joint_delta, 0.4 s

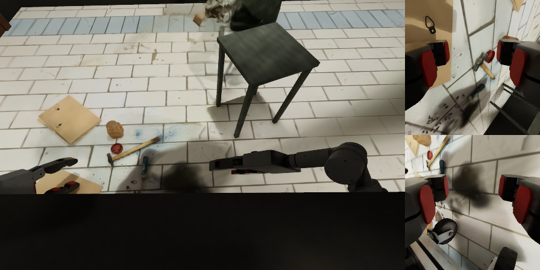R joints 99 -87 62 104 33 -79 -149, 427 -94 190, 21 61 -76, 8 -79 -61, 106. L joints -59 -49 74 -66 -116 49 -3, 450 617 78, 64 -35 -69, 69 -14 71, 106. Torso joints 54. Base. Camera 136 -2 968, 51 0 -86, -1 -100 0

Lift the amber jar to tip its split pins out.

L530504497440512462480500
